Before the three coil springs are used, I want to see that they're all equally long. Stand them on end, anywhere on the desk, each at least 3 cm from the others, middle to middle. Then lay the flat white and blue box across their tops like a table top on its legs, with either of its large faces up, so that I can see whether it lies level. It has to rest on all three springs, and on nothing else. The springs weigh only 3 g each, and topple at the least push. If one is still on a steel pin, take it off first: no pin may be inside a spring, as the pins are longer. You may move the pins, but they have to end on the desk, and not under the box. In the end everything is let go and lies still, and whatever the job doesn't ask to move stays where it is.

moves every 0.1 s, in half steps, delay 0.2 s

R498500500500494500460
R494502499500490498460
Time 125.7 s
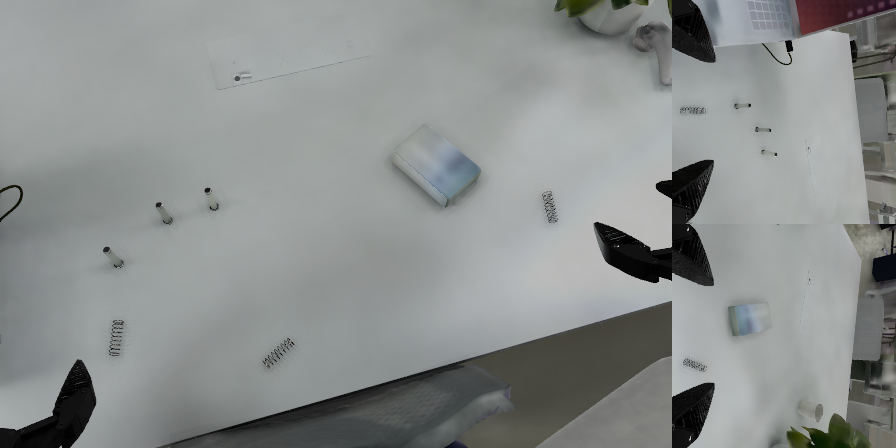C566 R582661332457557570585500552093e604653215 L423660288498556582600503501093e463653177

R481510494499476494460
R462516486498462491465e566480507
R437530479498452489479e577474514
R416540471497446487488
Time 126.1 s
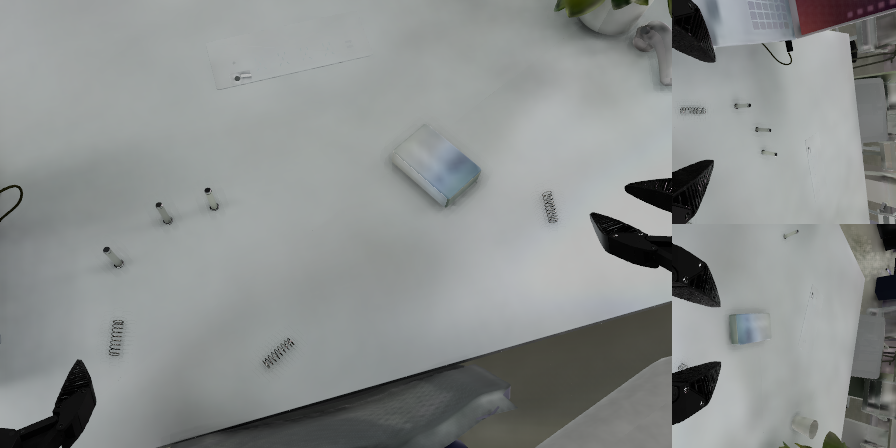C566 R578661332449557564578498563051e609652216 L423660288498556582600503501093e463653177

R395550462494446489500
R383550462496448489500
R375552460498450491500
R377552461498454491500
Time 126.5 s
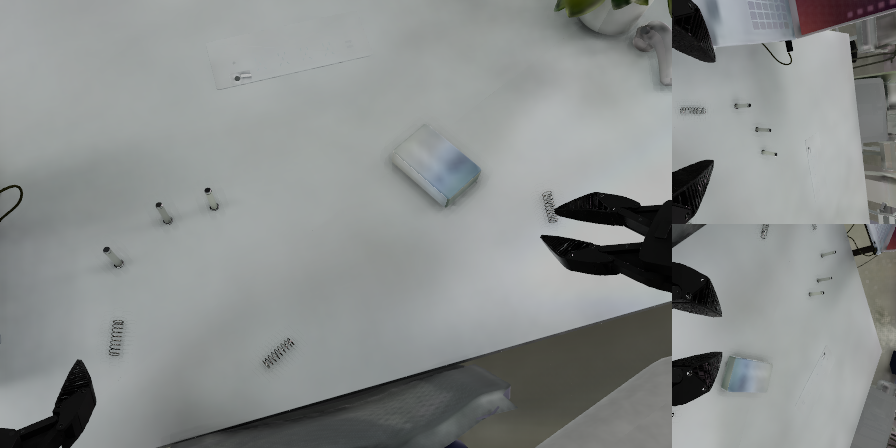C566 R561669326435563542550494587036e621648222 L423660288498556582600503501093e463653177

R377554461498458491500
R377552465500458492500
R377552463499458494500
R379554463500460492500
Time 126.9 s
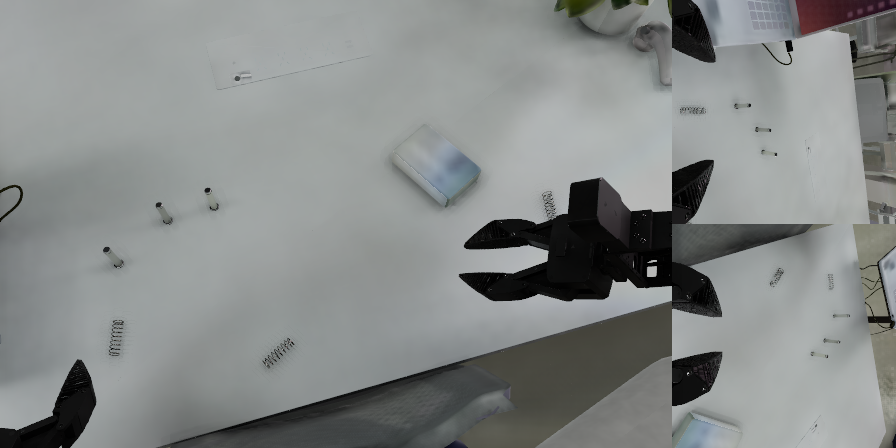C566 R540678319429567522524493597035e624647233 L423660288498556582600503501093e463653177

R379556463498458491500
R379556463498456491500
R382558466500456492500
R382562466500454492500
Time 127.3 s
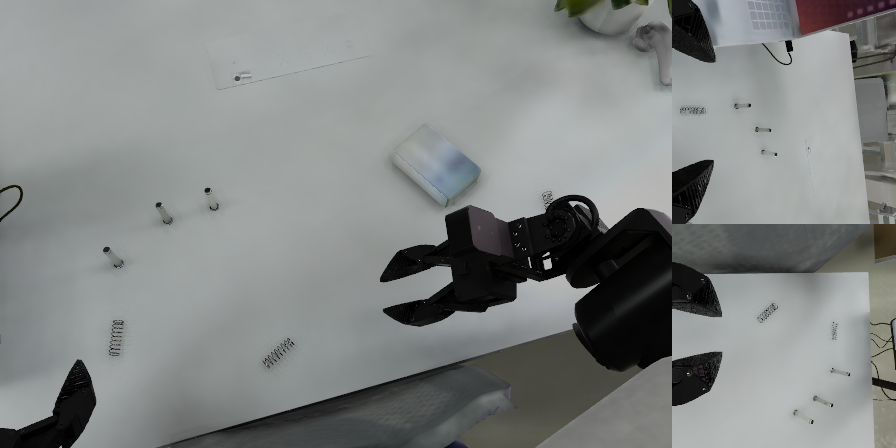C566 R515689312430571501494493600035e617649249 L423660288498556582600503501093e463653177

R394568468498450489500
R404568472498446487500
R428562483500448488500
R445554489500454488500
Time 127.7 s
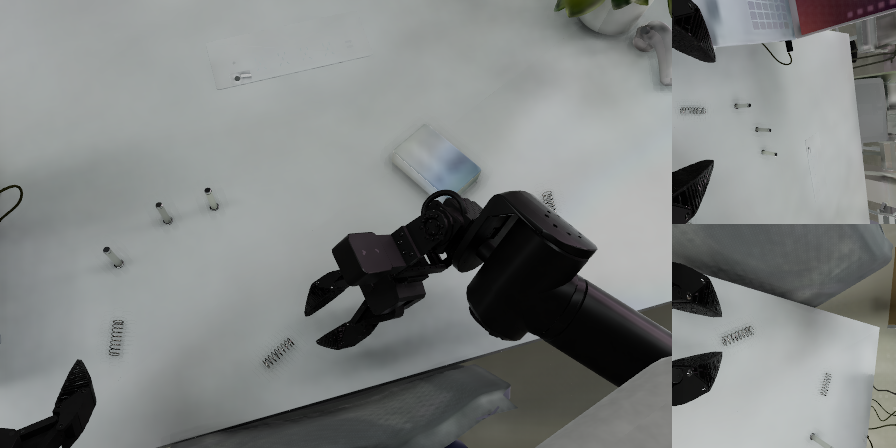C566 R493701304437575478462495592035e599649265 L423660288498556582600503501093e463653177

R472540496500468490500
R484524497499480494500
R498512502498492498500e485480523
R500504500e499488516
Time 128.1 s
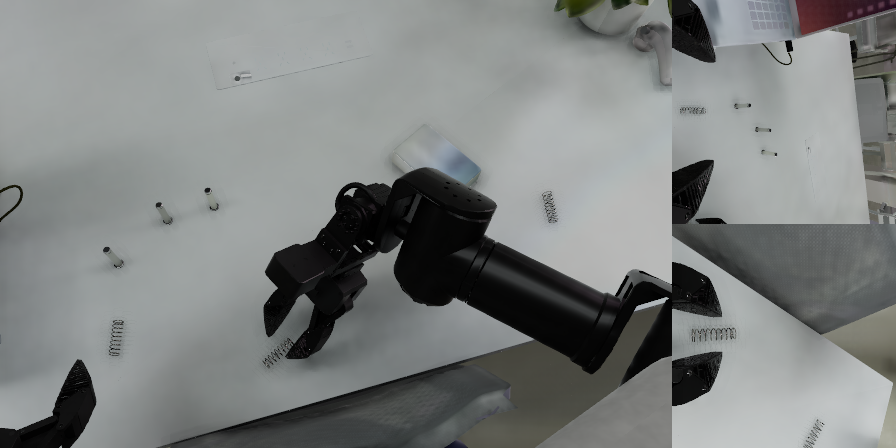C566 R481712301453579460434499575035e579643277 L423660288498556582600503501093e463653177

R504502503
hold
hold
hold
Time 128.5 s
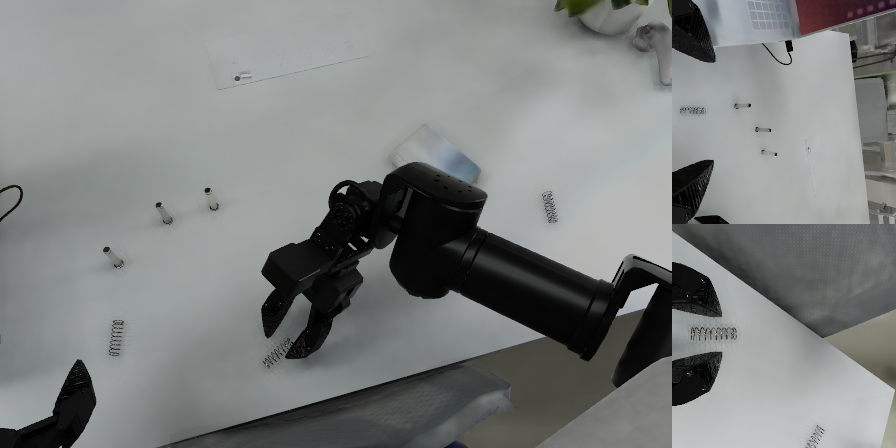C566 R480713301455579458431500573035e577640280 L423660288498556582600503501093e463653177

R502508502
R504514503502498498500
R504522501
R502526500
R502526500e492490511
R502522500e491488513
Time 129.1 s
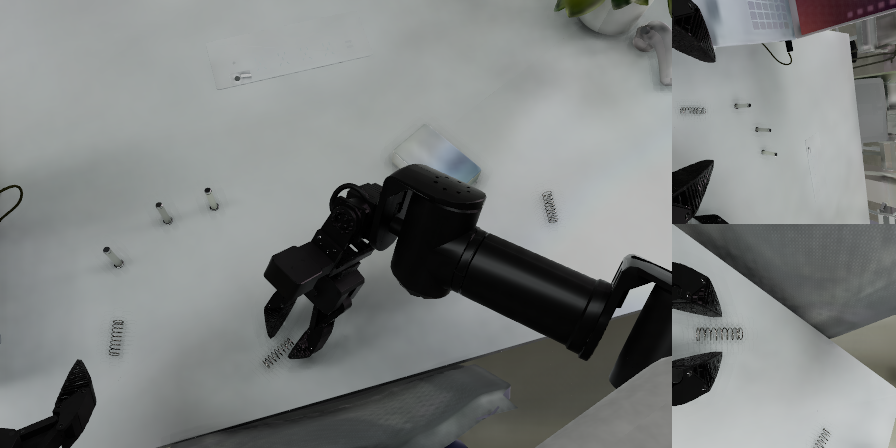C566 R481717301456579458431500572035e577640280 L423660288498556582600503501093e463653177

R502512500500496500465
R502506500500498500465
R498500498500500500474
R496498497500500500487
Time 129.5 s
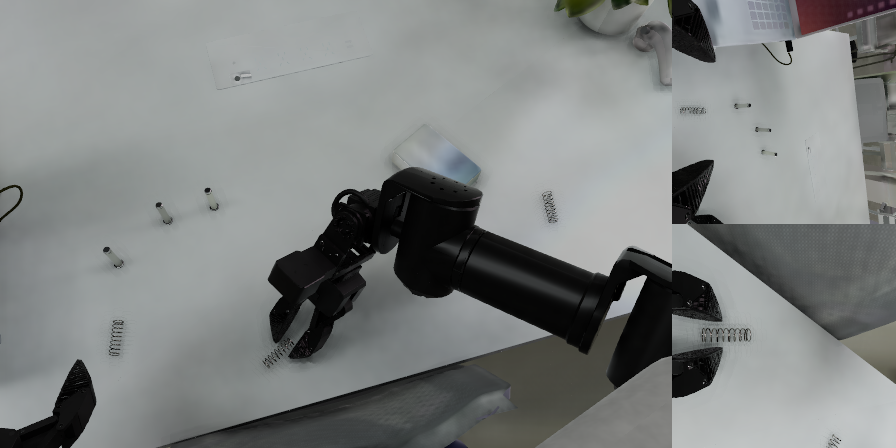C566 R482720302456579458430500572026e575639282 L423660288498556582600503501093e463653177

R498500498500500500487
R500502498500500500487
R500496498
R500490498
R501480504511492498490
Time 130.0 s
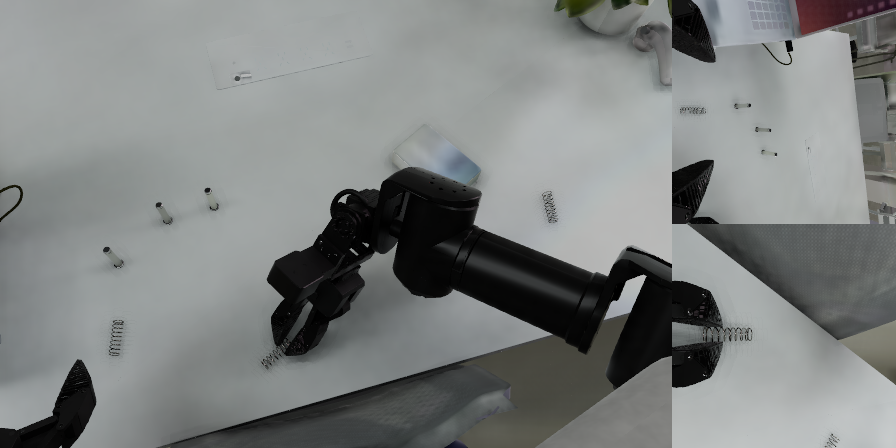C566 R481720301456579458430500572014e576639282 L423660288498556582600503501093e463653177

R504472509519486498490
R506462520533478499490
R512460533544472497490
R517464548550468494490e529464539
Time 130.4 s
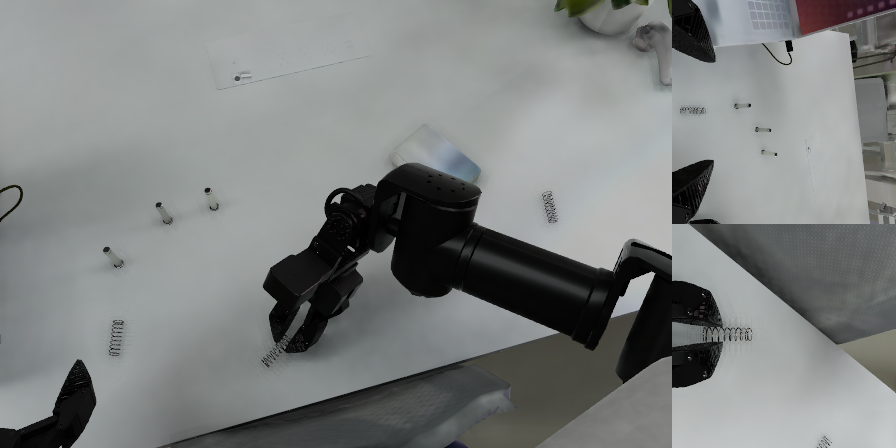C566 R482716303460584463426494566014e578638283 L423660288498556582600503501093e463653177

R521468559552466494490e525460540
R529474579555464493490
R530478586554464495490
R532482594554466495490
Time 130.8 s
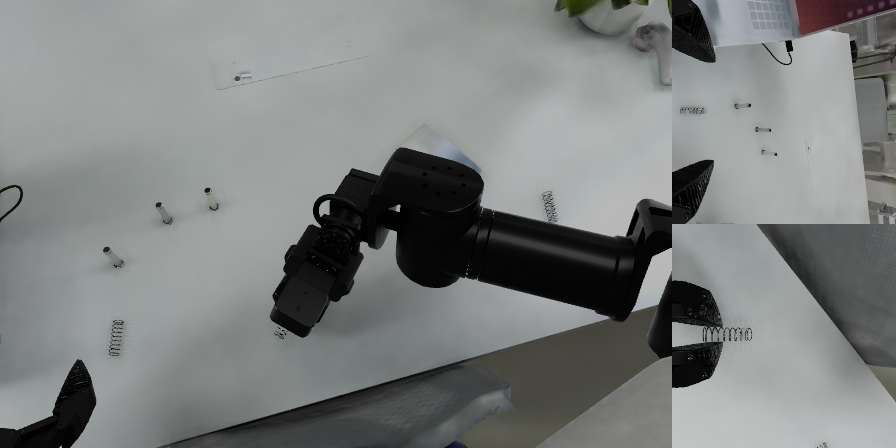C566 R486710313469594487412477543014e584632289 L423660288498556582600503501093e463653177

R537486597555466493490
R537490599555466493490
R535492597553466492490
R535498591553466492490
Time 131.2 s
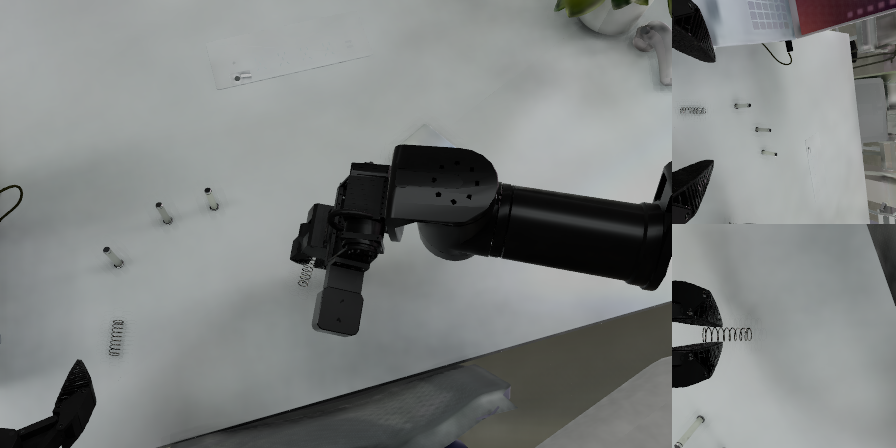C566 R491707330472595514405471513014e588626294 L423660288498556582600503501093e463653177

R533502588553464492490
R530508573553464492490
R528510565553466492490
R521516545548468493490
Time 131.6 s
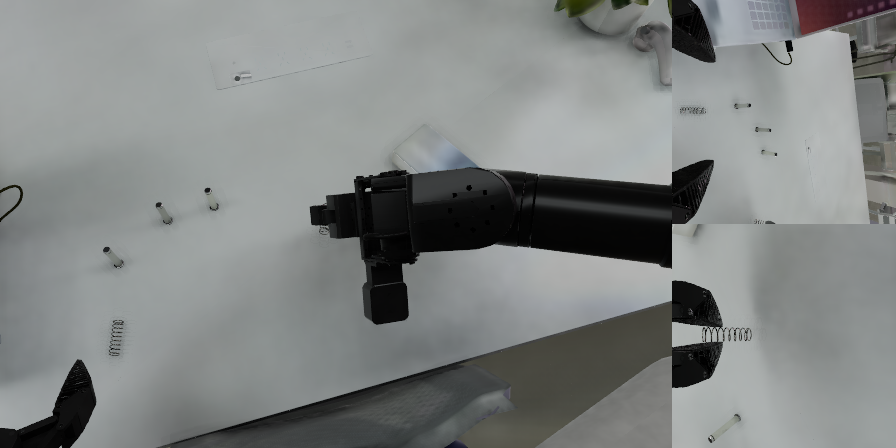C566 R498706352468583545406478474014e594621297 L423660288498556582600503501093e463653177

R518520532544470495490
R513526517534478495490
R511530506522486494490e504524482
R502522500511492498490
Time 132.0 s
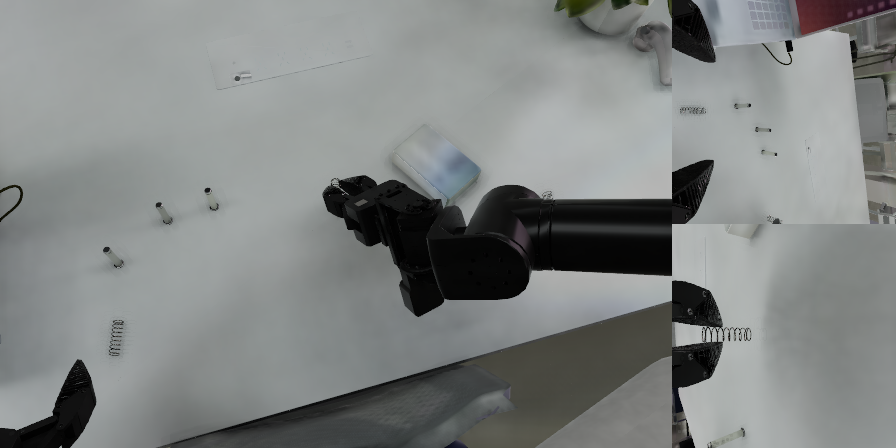C566 R501708362459565563414495449014e599622295 L423660288498556582600503501093e463653177

R498516498
R498506500
R498502500
hold
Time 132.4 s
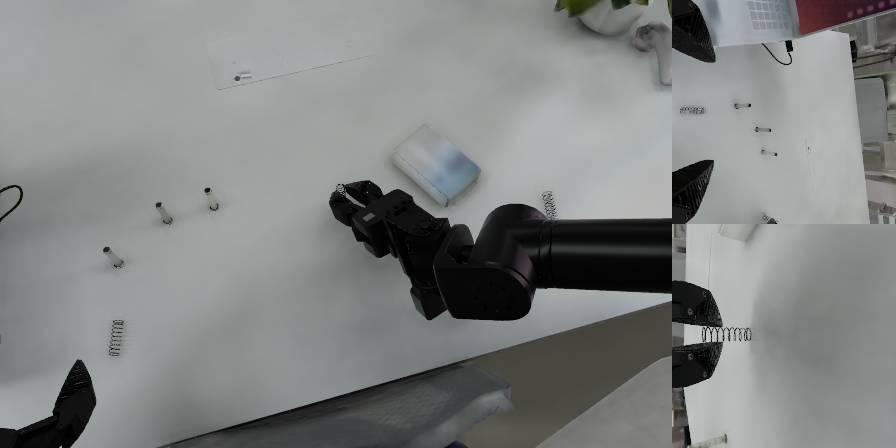C566 R503713363457562566417501445014e599625293 L423660288498556582600503501093e463653177

hold
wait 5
R500500502500500500521 L499508504496500499460
R500500502500500500521 L499516506494500499460
R500492498500500500518 L498542518490500500460
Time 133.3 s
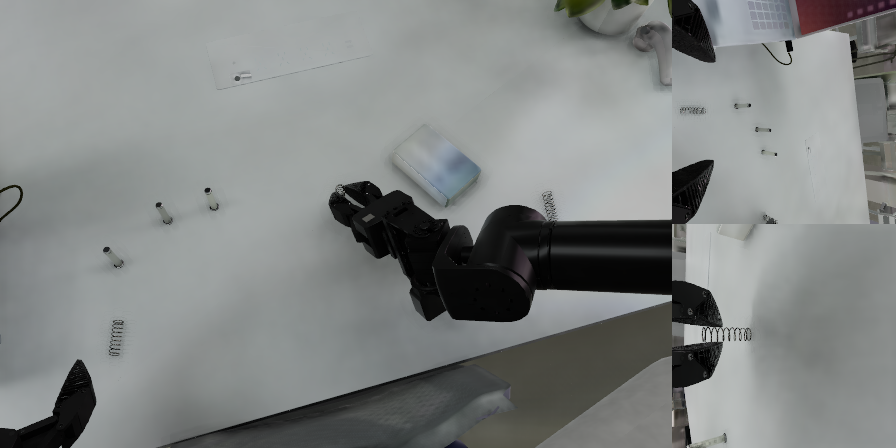C566 R502713363456561566417500444015e599625293 L423660288498557582600503501090e463653177

R503486495500500500508 L497564526486500499465
R512468490 L501592535482500496480
R519454487 L498606540482500498488
R537434481 L501616543482500496500
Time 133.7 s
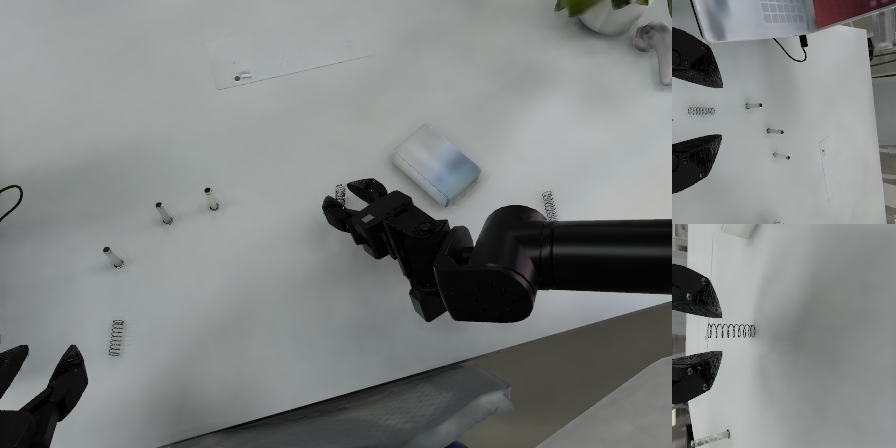C566 R502711362456561566417500444034e599625293 L422667291498562578600503501047e460654179

R552424476 L500616541484500497500
R583424474 L499616536484500497500e489504533
R598424469 L502616531484500497500e485502534
R619436465 L500600522486500499500
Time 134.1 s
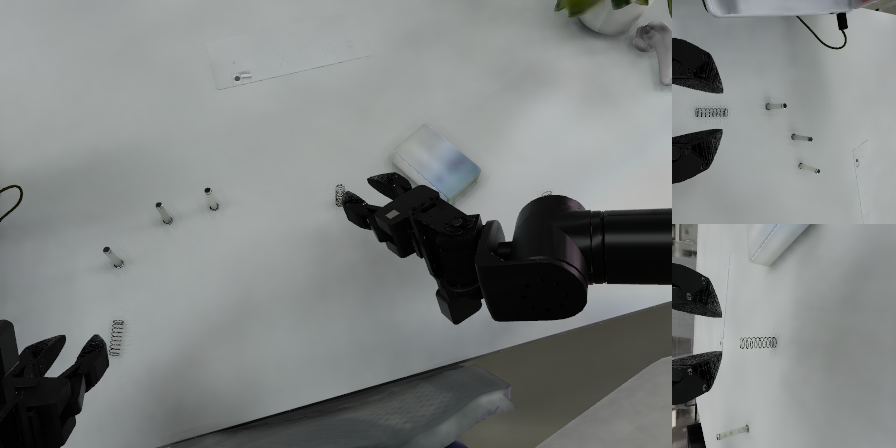C566 R509700358456561566417500444034e611619294 L421689299498571571600502502036e459655186

R624444462 L500586518486500499500
R614456462 L502556513490500498500
R599464467 L501532506
R564476476 L499512504e486496499
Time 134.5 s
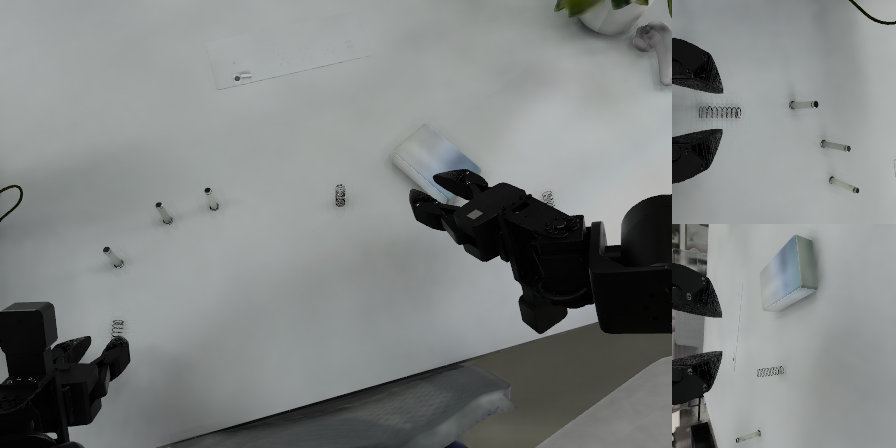C566 R534685350456561566417500445034e635606284 L421711304499578562600500502036e456656193

R544486484 L500506500e482494496
R518494491 L496502497
R509500498 L498502498
hold
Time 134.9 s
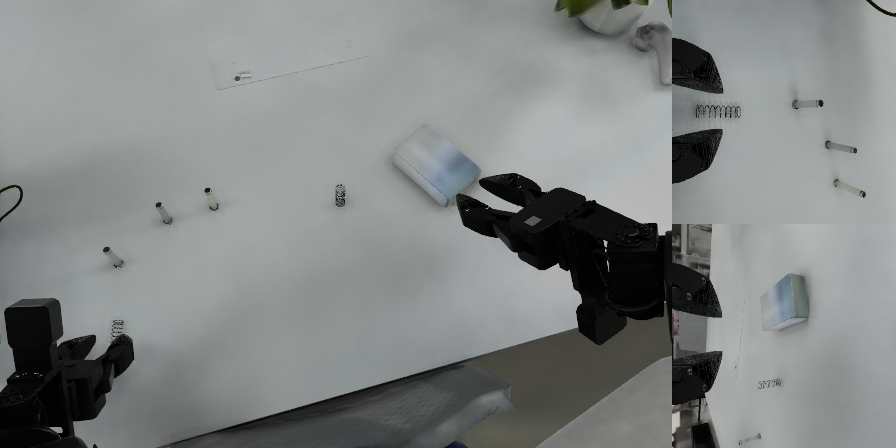C566 R546681346456561566417500445034e645599276 L421713305499578562600500502036e455655194

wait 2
L500508500
L502516500498502500500
L504524501
L502526502
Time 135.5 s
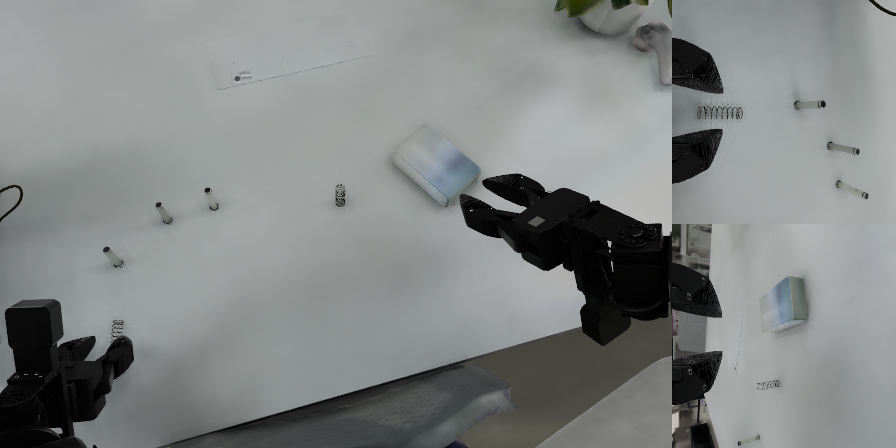C566 R546681346456561566417500445034e645599276 L421714305499579562600500502036e454655194

L502524502
L504522503
L504512503500500500465e489496496
L502506502500500500465e485494493
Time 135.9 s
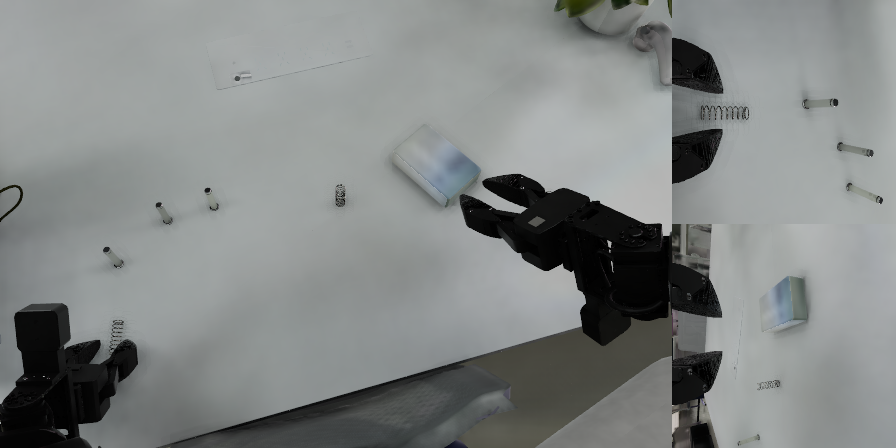C566 R546681346456561566417500445034e645599276 L421719305499579561600500501036e454655194

L496502499500500502475
L498502498500500500487
L502502498500500500487
L502502498500500500487
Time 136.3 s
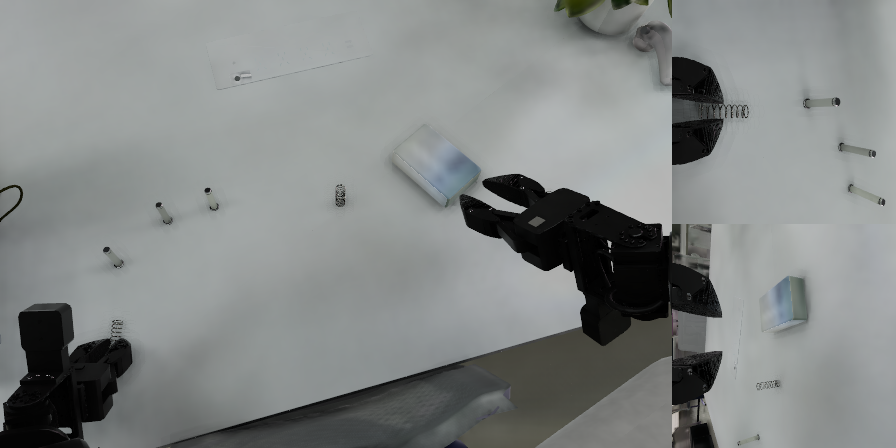C566 R546681346456561566417500445034e645599276 L421720305499579561600500501014e453655193

L500496498
L500490498500502502490
L502480502498510510490
L505470507498518518490
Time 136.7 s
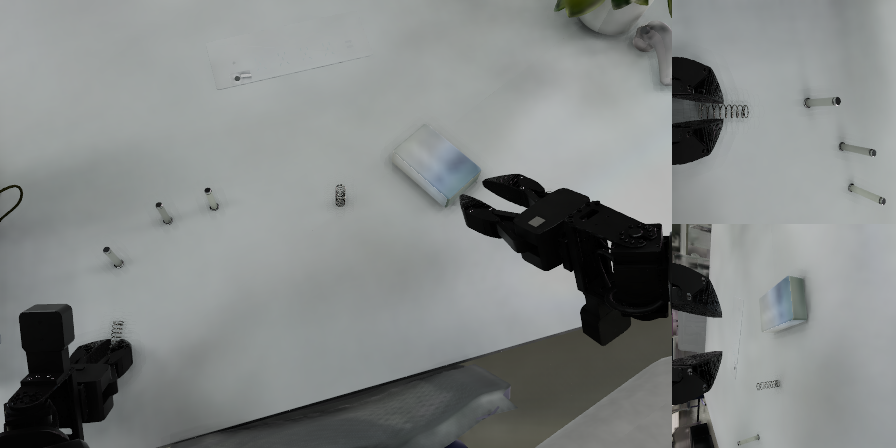C566 R546681346456561566417500445034e645599276 L421720305499579561600501501014e452654193

L514466513496532530490
L523468517492540539490
L537472528491548545490
L547474538492550547490
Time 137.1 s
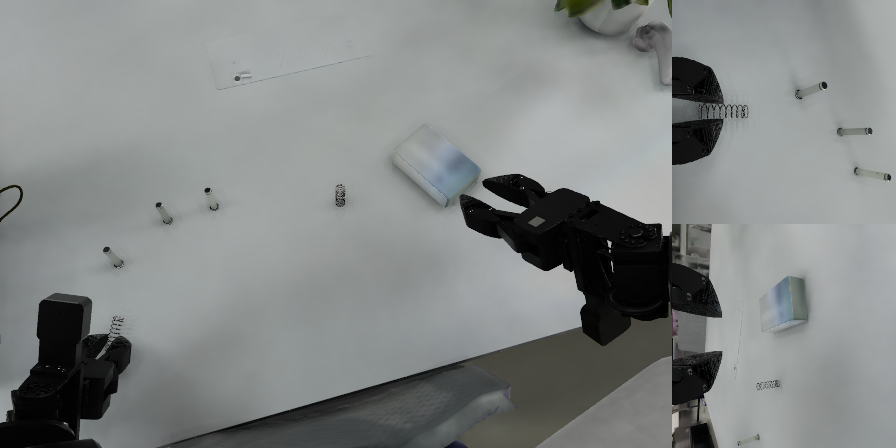C566 R546681346456561566417500445034e645599276 L422715306495581559598516486014e446652192

L559478542492552547490
L568480546490552547490
L575482554490552547490
L580486559490552547490
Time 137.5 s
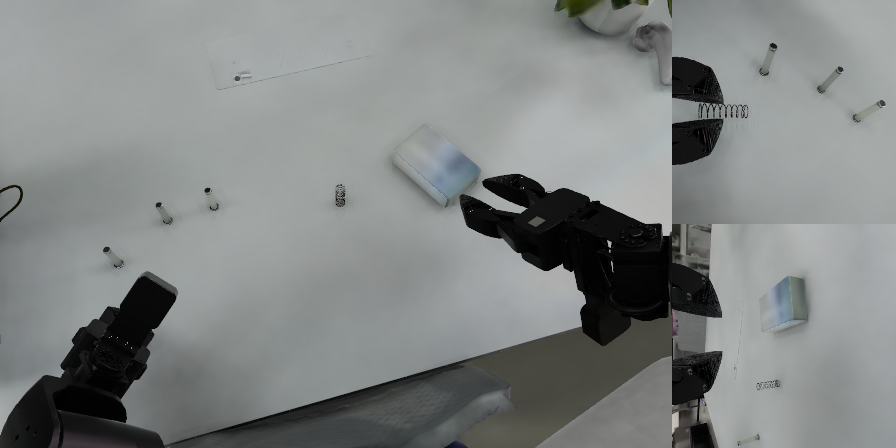C566 R546681346456561566417500445034e645599276 L429711311488582557581541458014e435647197

L583492562490552547490
L585492564490552549490
L589494565490550549490
L590496567492550547490
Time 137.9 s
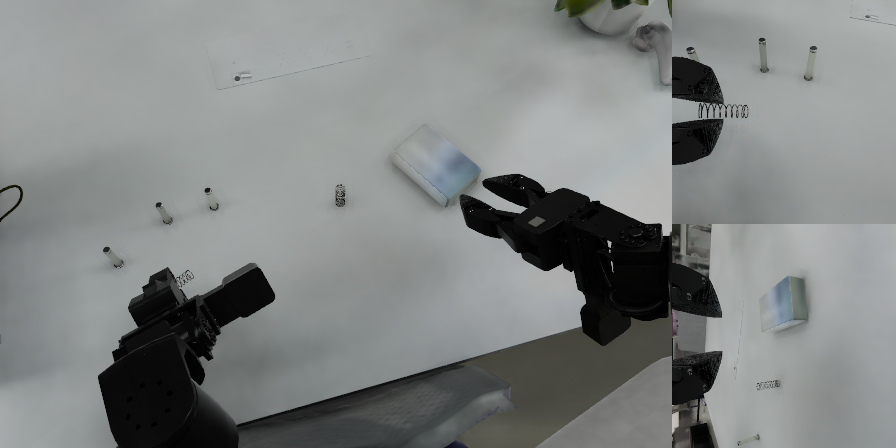C566 R546681346456561566417500445034e645599276 L445708324480580557538560429014e430641217

L588498567492550547490
L583498566490550549490
L581498565492550549490
L575498564492550549490
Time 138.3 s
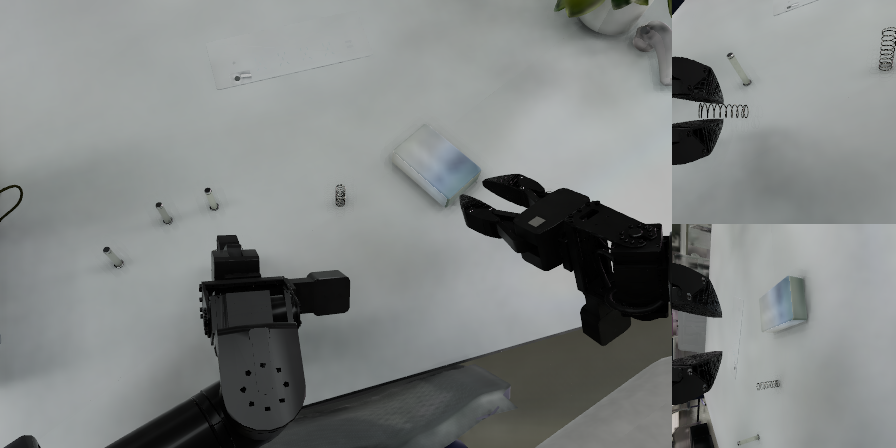C566 R546681346456561566417500445034e645599276 L460707335474576559497561421014e434637235

L569504555490550549490
L562502555492550549490
L552504547492548549490
L545504540492548549490
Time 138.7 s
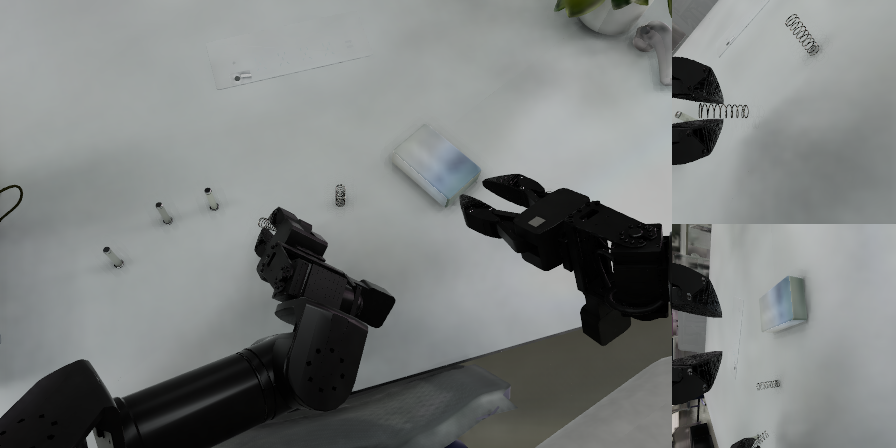C566 R546681346456561566417500445034e645599276 L477708348471570565444543429014e445631251

L532506531493546545490
L523508525493544544490
L515512517495534534490
L510514512497526526490e513502505
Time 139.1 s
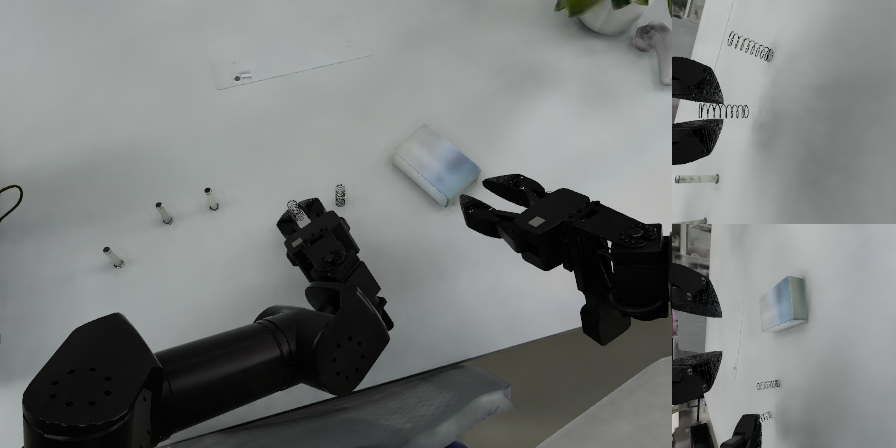C566 R546681346456561566417500445034e645599276 L485710355471565570417518448014e451626259

L505514505499514514490e509512496
L500516500
L504510501
L504508499
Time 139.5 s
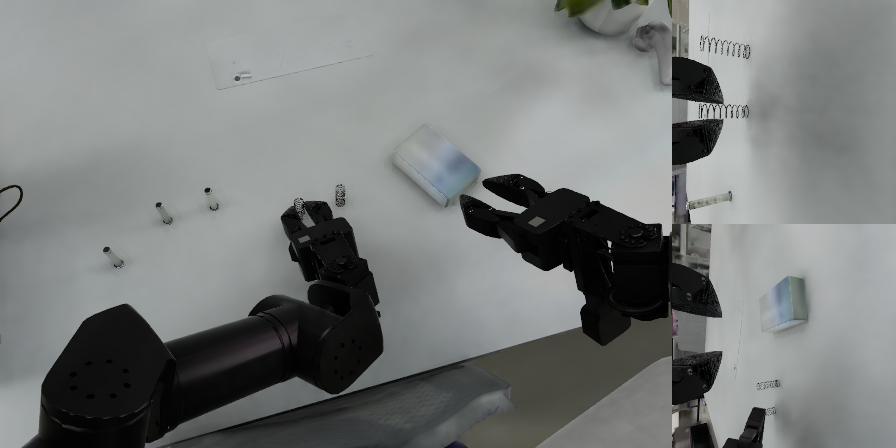C566 R546681346456561566417500445034e645599276 L487713357472562574407500464014e453625260

L503508496
L503508495
L503508495
L503508495
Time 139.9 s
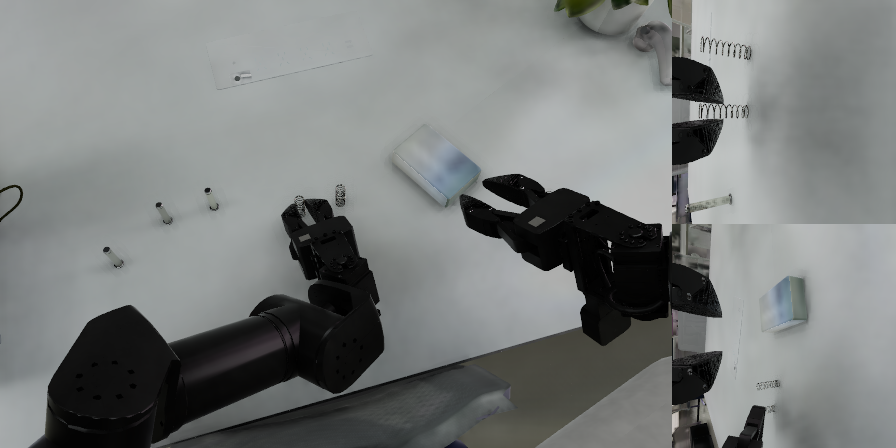C566 R546681346456561566417500445034e645599276 L487713358472561574407501464014e454626260

L503508495
L503508495
L503508495
L504508493
R512504502500506500500 L504506493498502502522
R522510504500512500500 L504506493498502502522
R551528512496522499500 L504498493498500500519
R574544517494528499500 L502484498500500500508
R601564525495532497500 L501466494502498498500
R613576527495532497500 L502452488
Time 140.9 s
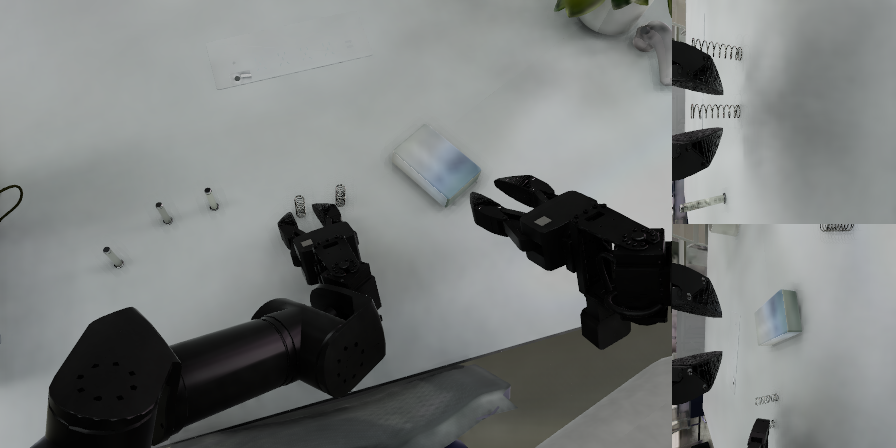C566 R551682348461562569413500451034e646599275 L488714356472562573406500465033e454626260

R617590526495532497500 L492438478504492489500
R611594525495530497500 L481426472506488481500e430486474
R585592515495526497500 L456424456506482473500e410490453
R565584511496524499500 L441426441507476467500
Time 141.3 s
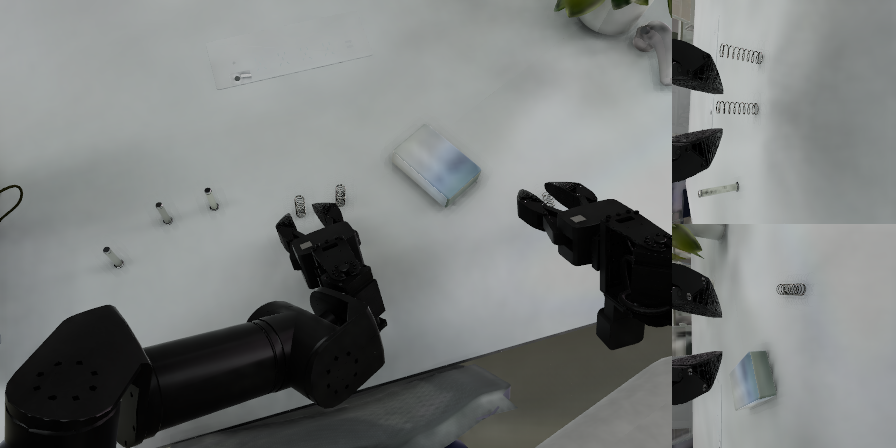C566 R575698355481564574403500475034e646602273 L487705352472562573408505461035e446623258

R534560505496518499500 L423432429506476469540
R520540500496512497500 L418438422506480471540
R504516501e495518495 L410442419508480473540
R502506500e502512490 L412446419507482475531
